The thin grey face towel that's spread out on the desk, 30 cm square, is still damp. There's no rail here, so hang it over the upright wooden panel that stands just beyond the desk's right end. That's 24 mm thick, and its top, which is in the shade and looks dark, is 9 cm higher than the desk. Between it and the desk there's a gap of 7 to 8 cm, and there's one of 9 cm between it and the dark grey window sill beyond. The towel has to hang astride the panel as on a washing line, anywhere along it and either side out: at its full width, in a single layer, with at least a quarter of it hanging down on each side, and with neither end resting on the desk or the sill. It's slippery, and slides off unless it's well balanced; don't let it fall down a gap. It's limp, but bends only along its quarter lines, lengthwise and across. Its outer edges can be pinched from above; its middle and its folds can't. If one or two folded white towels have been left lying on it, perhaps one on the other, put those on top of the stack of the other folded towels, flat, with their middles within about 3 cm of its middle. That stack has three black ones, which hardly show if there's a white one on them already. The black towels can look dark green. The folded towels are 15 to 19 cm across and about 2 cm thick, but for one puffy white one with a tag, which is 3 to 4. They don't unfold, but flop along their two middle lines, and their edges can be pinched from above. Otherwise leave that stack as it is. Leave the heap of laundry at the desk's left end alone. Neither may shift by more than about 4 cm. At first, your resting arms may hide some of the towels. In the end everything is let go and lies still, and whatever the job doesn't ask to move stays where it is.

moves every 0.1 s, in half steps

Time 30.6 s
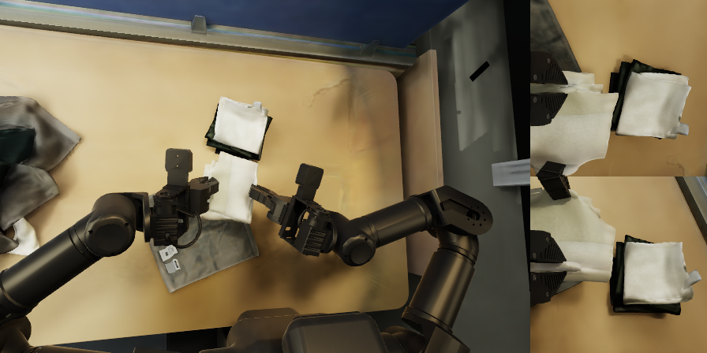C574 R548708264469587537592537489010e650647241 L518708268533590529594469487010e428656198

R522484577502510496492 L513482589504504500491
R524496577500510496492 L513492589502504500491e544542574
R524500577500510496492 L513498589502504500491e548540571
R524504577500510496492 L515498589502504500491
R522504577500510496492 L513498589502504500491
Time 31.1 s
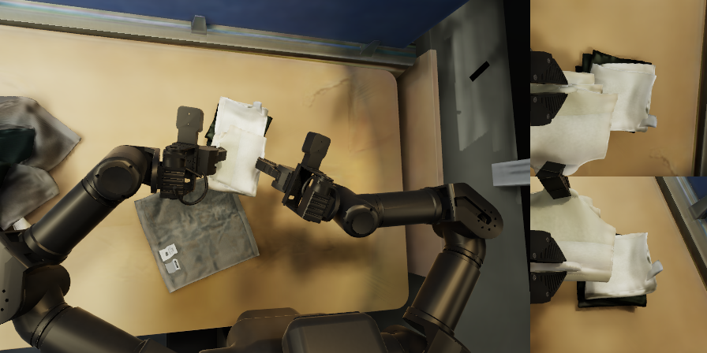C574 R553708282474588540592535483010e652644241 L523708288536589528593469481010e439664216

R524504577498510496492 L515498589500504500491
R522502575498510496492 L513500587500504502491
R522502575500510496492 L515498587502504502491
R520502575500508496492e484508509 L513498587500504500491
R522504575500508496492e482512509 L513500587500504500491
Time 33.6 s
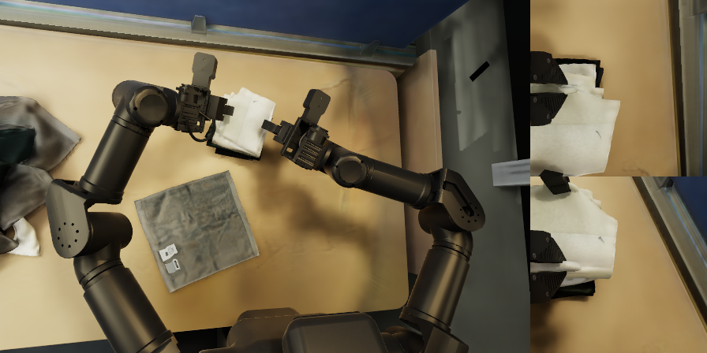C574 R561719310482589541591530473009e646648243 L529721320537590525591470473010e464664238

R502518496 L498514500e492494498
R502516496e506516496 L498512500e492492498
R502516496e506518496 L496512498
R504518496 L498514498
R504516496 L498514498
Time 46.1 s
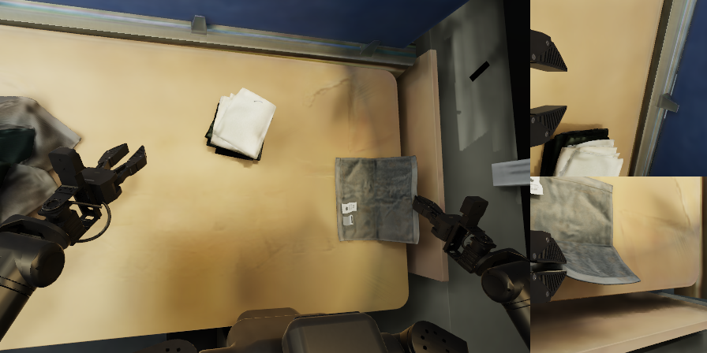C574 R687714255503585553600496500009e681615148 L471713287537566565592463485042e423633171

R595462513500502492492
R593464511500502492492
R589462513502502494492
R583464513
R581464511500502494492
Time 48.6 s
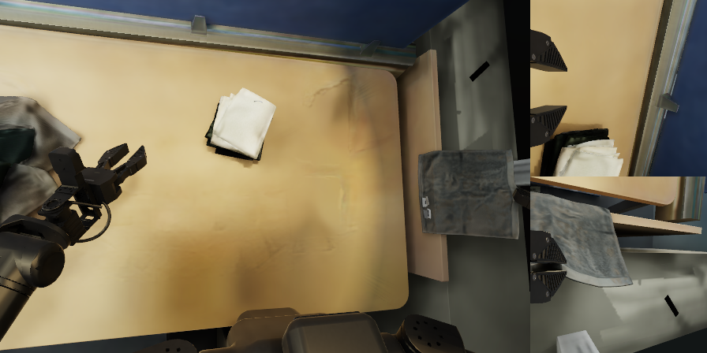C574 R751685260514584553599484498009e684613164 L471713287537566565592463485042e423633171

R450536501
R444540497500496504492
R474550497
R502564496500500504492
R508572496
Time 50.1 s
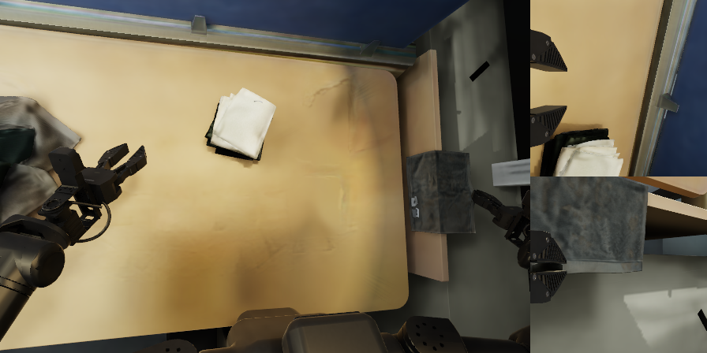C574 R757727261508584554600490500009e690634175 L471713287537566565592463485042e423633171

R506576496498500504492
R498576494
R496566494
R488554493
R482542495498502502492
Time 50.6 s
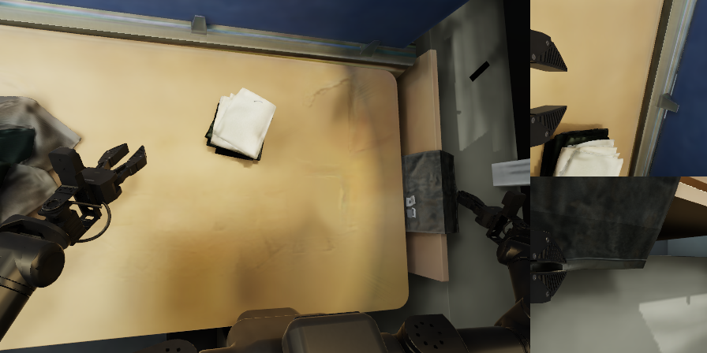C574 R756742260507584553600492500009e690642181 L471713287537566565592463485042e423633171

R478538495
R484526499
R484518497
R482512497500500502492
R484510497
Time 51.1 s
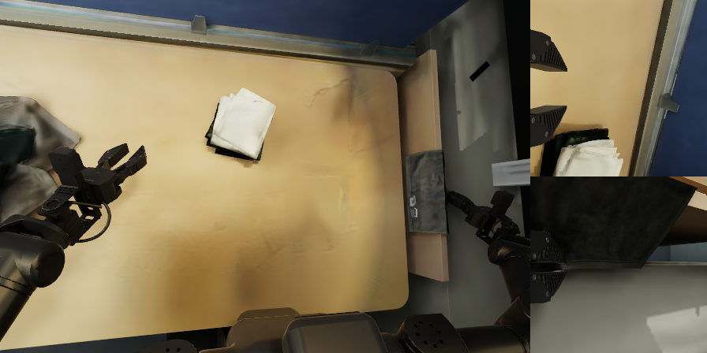C574 R751748260505585553600494500009e690643181 L471713287537566565592463485042e423633171

R490508495
R488508497
R488508497
R488508497
R494504496
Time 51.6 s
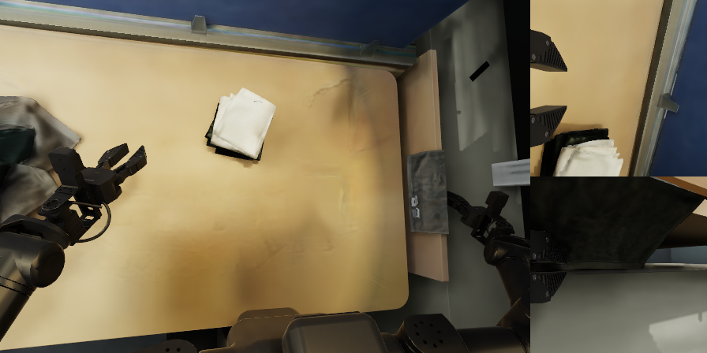C574 R748749260505585553600494500009e690642180 L471713287537566565592463485042e423633171

R498502496
R502500496
R502500496
R502500496
R502500496
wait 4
R500500500500500502519
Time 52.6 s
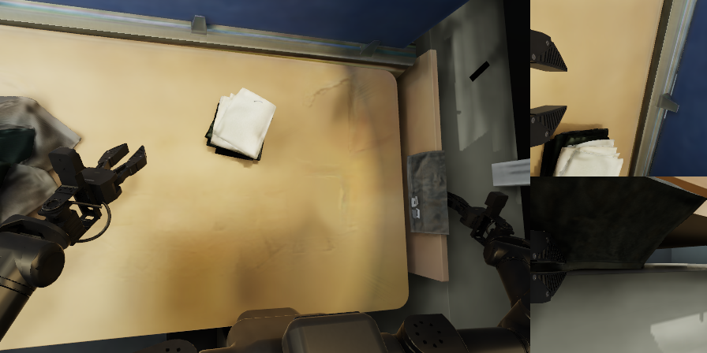C574 R748749260505585553600494500010e690642180 L471713287537566565592463485042e423633171

R500500500500500502519
R502500500500500500516
R498502502500500500507
hold
hold
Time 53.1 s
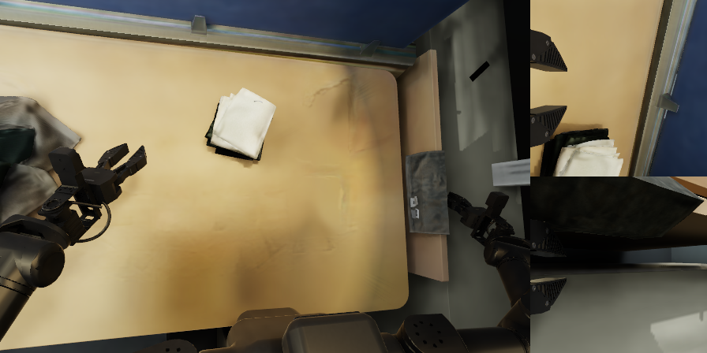C574 R748749260505585553600494500027e690642179 L471713287537566565592463485042e423633171

hold
hold
R502456500
R506414500
R516382505
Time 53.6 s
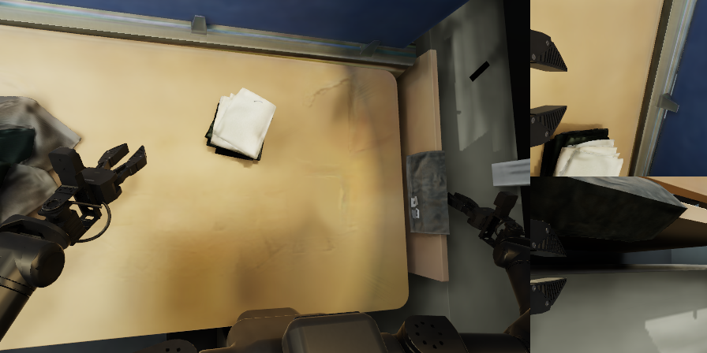C574 R748740259504585552600495500027e690636176 L471713287537566565592463485042e423633171

R510382507
R498386506502500494512
R494386506503500490512
R488386505503498490522
R486388501501498488517
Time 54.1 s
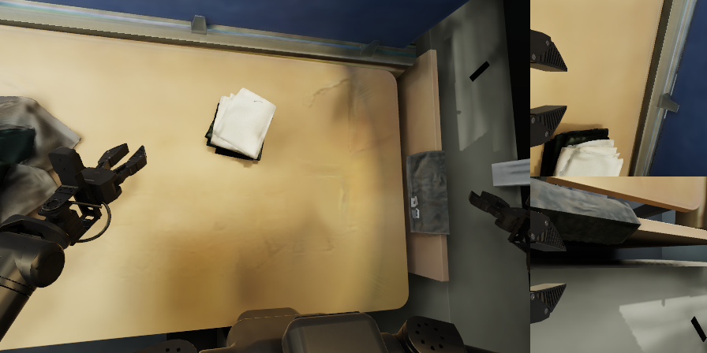C574 R747713259509585552599490500044e687622166 L471713287537566565592463485042e423633171

R486386501501500486524
R482388503501500486517
R490430503502500492511
R496474502
hold
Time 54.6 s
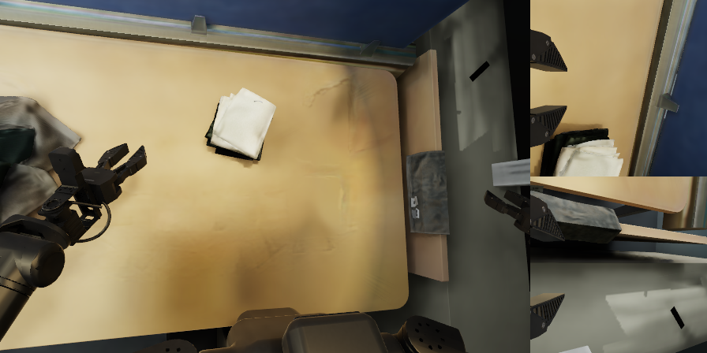C574 R744697259515584553598483500064e684614161 L471713287537566565592463485042e423633171

hold
hold
hold
hold
hold
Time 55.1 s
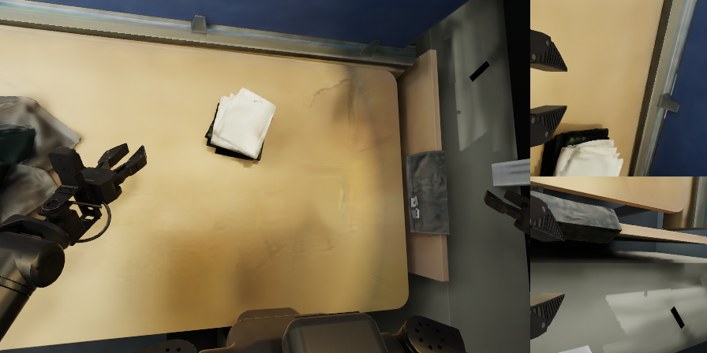C574 R744697259515584553598483500064e684614160 L471713287537566565592463485042e423633171

hold
hold
hold
hold
hold
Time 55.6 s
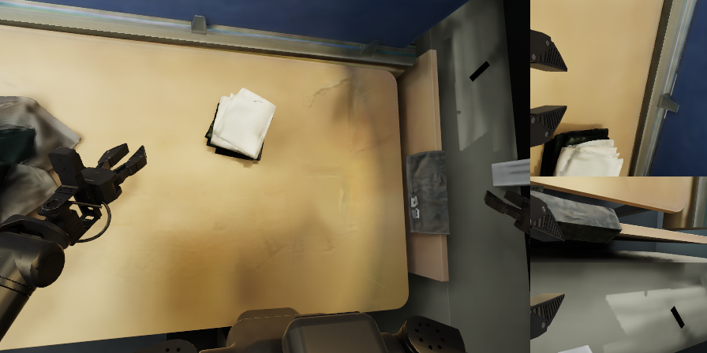C574 R744697259515584553598483500064e684614160 L471713287537566565592463485042e423633171

hold
hold
hold
hold
hold
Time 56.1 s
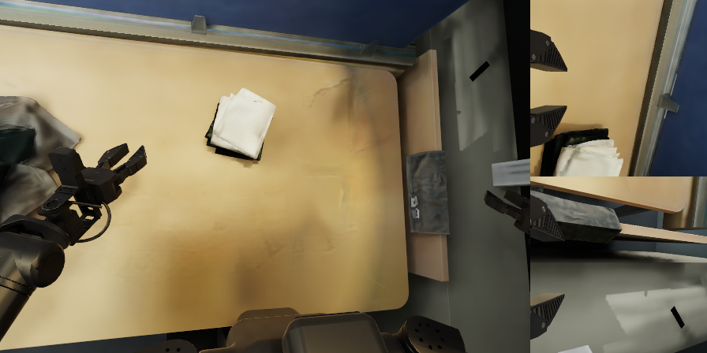C574 R744697259515584553598483500064e684614160 L471713287537566565592463485042e423633171

done
